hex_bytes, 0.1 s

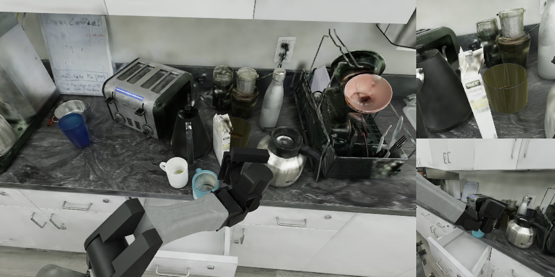R 69 630 461, -9 19 98, 98 18 5, 49. Camera 944, 0 74 67, 100 0 0

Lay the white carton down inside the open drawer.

80882183A8348197CA55F
